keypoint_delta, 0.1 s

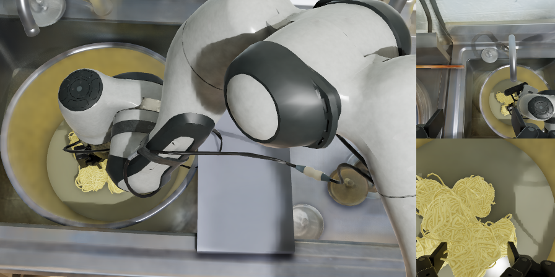R -179 1119 421, 2 100 7, 95 -5 30, 82. L -359 565 399, 1 89 46, 100 2 -6, 90. Camera 950, 0 92 38, 100 0 0

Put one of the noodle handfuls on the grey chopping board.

R500502501489498495497503502
